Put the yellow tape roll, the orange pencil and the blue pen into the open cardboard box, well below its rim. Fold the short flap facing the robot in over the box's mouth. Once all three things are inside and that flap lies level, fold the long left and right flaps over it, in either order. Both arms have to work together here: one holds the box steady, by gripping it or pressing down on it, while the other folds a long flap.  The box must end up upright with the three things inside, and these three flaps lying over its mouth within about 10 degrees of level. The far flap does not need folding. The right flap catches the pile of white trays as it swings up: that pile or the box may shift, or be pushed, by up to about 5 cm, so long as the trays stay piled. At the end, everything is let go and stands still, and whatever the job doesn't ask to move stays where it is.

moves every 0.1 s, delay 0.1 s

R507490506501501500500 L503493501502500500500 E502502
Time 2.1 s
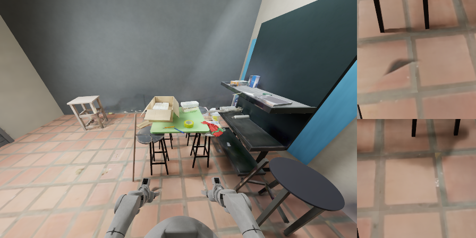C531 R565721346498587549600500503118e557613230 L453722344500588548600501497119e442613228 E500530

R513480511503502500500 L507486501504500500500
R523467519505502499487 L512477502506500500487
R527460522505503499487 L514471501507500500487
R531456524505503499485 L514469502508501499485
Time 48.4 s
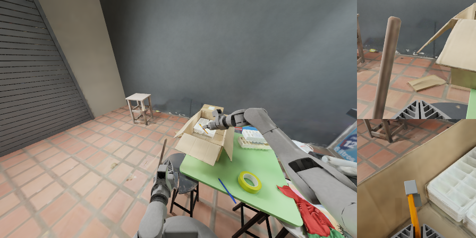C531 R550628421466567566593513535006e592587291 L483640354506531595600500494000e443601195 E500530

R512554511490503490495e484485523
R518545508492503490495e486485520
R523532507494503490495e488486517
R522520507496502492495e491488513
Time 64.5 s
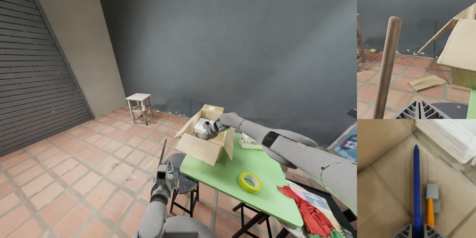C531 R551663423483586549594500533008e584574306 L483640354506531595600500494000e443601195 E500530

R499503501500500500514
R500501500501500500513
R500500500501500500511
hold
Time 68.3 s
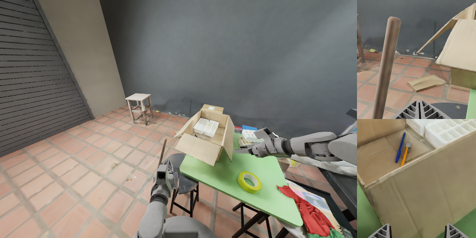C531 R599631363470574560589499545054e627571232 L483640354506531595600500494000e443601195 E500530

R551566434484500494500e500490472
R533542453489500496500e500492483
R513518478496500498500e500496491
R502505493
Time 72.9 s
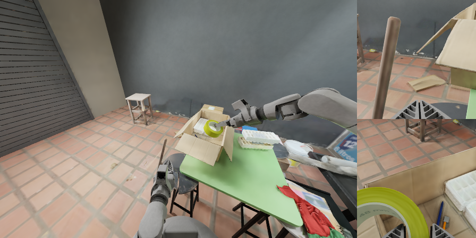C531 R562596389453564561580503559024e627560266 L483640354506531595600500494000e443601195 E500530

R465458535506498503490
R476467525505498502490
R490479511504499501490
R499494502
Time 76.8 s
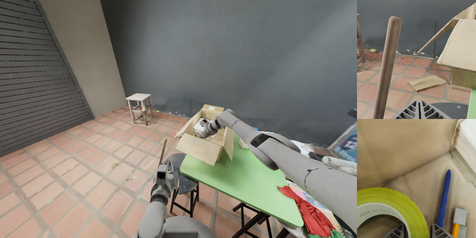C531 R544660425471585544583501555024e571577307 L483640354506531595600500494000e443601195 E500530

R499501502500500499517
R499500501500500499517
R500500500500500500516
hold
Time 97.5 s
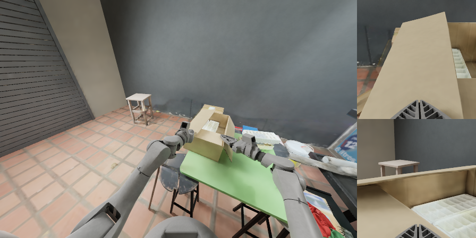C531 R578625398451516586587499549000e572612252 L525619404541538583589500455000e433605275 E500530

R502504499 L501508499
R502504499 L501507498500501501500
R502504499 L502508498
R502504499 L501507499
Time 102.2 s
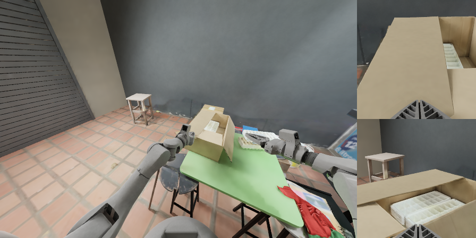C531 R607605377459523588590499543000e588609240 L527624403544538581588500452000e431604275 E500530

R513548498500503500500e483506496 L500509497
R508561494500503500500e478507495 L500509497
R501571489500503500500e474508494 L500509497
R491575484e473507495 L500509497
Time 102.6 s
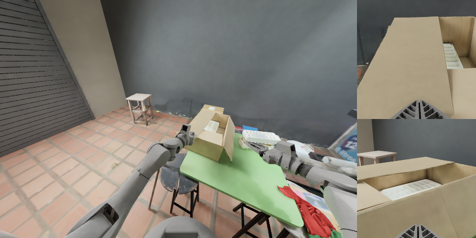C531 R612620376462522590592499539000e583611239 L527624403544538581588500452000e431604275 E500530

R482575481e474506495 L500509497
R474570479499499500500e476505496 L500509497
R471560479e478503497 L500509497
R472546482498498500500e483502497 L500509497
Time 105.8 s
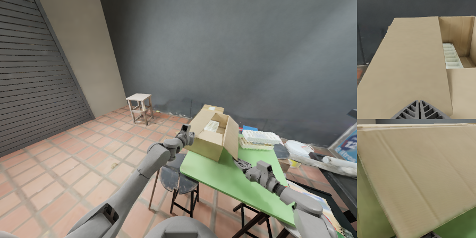C531 R596650370462524589592499539000e569614233 L527624403544538581588500452000e431604275 E500530

R506452497e514496483 L500509497
R504453498 L499509498
R499451501 L499509498
R495452504 L499509498
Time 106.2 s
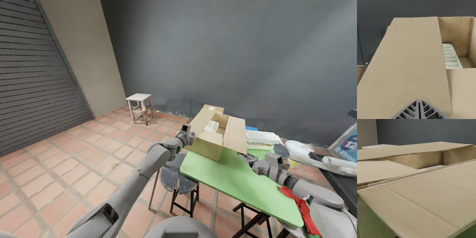C531 R597632369462524589592499540000e573612228 L527624403545538581588500452000e431604275 E500530

R486455509 L499509498
R479459512498501499500 L499509498
R469464516497501499500 L499509498
R465468518497500498500 L499509498
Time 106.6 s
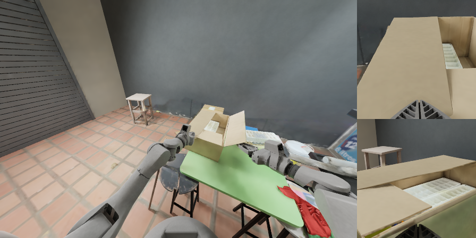C531 R591616372463526589592500539000e574612229 L527624403545538581588500452000e431604275 E500530

R465470519496500498500 L499509498
R466469520496501498500 L499509498
R475478515 L499509498
R485488510 L499509498
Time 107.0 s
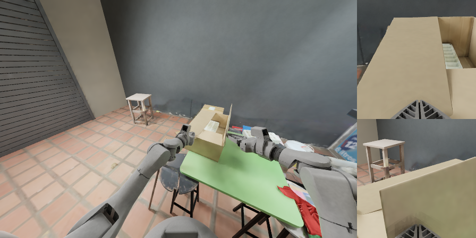C531 R577607378463532587592500539000e575613236 L527624403545538581588500452000e431604275 E500530

R490497508499501499500 L499509498
R488497507 L499509498
R493496505 L499509498
R495502504 L499509498
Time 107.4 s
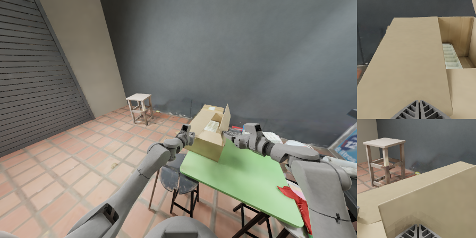C531 R571604382464533587592500539000e574613240 L527624403545538581588500452000e431604275 E500530

R494508504 L499509498
R496506503 L499509498
R496507503 L499509498
R494509504 L499509498
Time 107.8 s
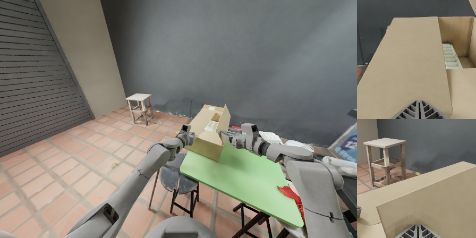C531 R568605383464533587592499538000e573613240 L527624403545538581588500452000e431604275 E500530

R492512504 L499509498
R493512504 L499509498
R493512504 L499509498
R493512504 L499509498
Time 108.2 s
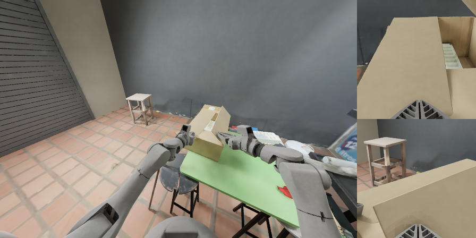C531 R565609384464533587592499539000e571614239 L527624403545538581588500452000e431604275 E500530

R493513503 L499509498
R493513502 L499509498
R494514502 L499509498
R495514502 L499509498
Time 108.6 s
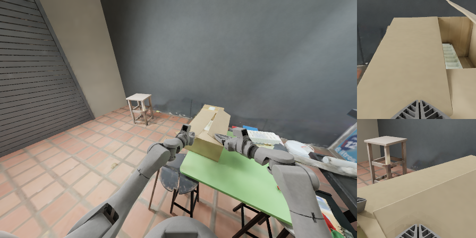C531 R561614386464533587592499539000e568614237 L527624403545538581588500452000e431604275 E500530

R496515501 L499509498
R496515501 L499509498
R497515501 L499509498
R497514501 L499509498
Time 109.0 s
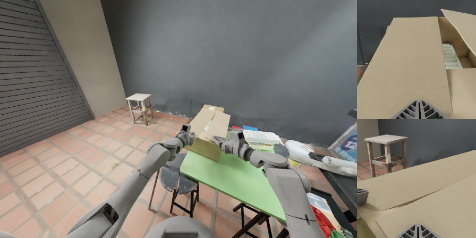C531 R559619386464533587592499539000e566614235 L527624403545538581588500452000e431604275 E500530

R499512500 L499509498
R500510500 L499509498
R501506500 L499509498
R502503500 L499509498
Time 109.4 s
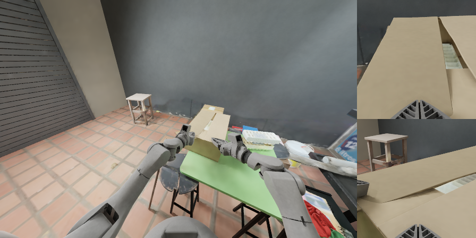C531 R558623386464533587592499538000e565614233 L527624403545538581588500452000e431604275 E500530

R506483487500500500514 L499509498
R510466475499500500514 L499509498
R512461463499500500540 L499509498
R512464457500500500531 L499509498
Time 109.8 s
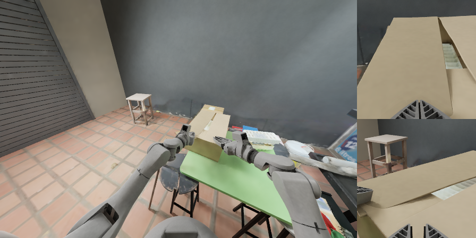C531 R560617382464533587592499538011e566614232 L527624403545538581588500452000e431604275 E500530

R513468453500500500540 L499509498
R512469454499500500532 L499509498
R506483472499500500519 L499509498
R500496490499500501506 L499509498
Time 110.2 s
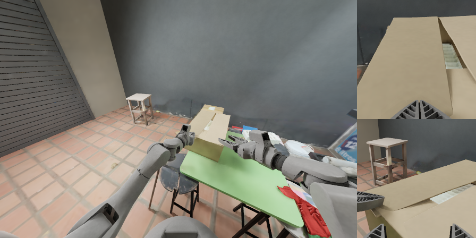C531 R566601363465533587593499538066e569612224 L527624403545538581588500452000e431604275 E500530

R499501498 L499509498
L499509498
L499509498
L499509498
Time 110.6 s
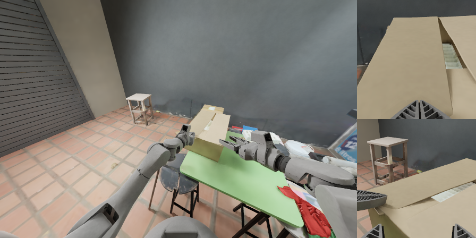C531 R566601362464534587593500538069e569612223 L527624403545538581588500452000e431604275 E500530

L499509498
L499509498
L499509498
L498497497499501501514
L497486496499501501506
L488474485499500501522
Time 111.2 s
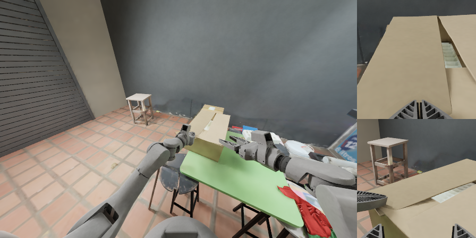C531 R566601362464534587593500538069e569612223 L527623403545539581587500451004e431604275 E500530

L479466476500500500517
L475469468500500500535
L472474466499500501527
L473474465499500500538
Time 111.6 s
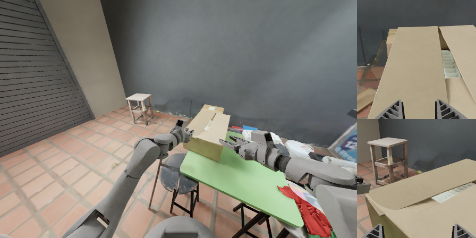C531 R566601362464534587593500538069e569612223 L519609393545539581587500451038e427605271 E500530

L473473466500500500527
L485486479500500501515e491500491
L496498492e494498499
L497502500
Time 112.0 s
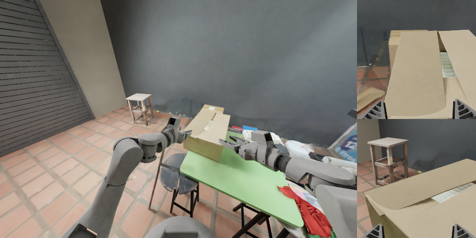C531 R566601362464534587593500538069e569612223 L511601383545539581587500451068e424606265 E500530

hold
hold
hold
hold
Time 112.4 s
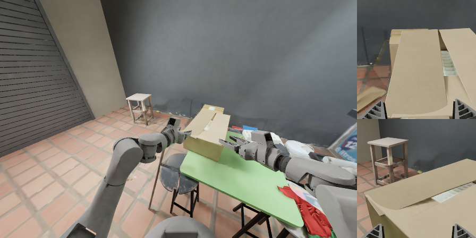C531 R566601362464534587593500538069e569612223 L511601383544539581587501451069e424606265 E500530

hold
hold
hold
hold
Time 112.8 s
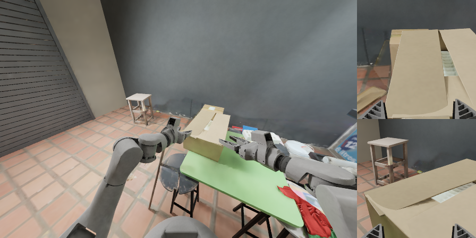C531 R566601362464534587593500538069e569612223 L511601383544539581587501452069e424606265 E500530

hold
hold
hold
hold
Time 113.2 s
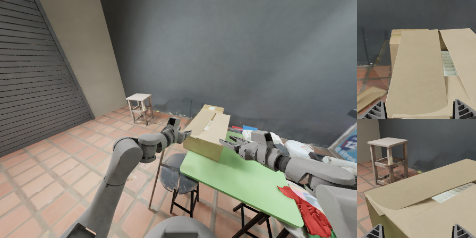C531 R566601362464534587593500538069e569612223 L511601383544539581587501452069e424606265 E500530

done
